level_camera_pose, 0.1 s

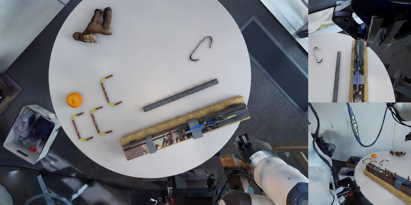R 286 753 -250, 0 100 0, 35 0 -94, 24. Camera 1100, -1 99 -13, 100 1 0
R572688188500600500535500406024

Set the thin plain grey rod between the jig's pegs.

R571688188500600500535500406024
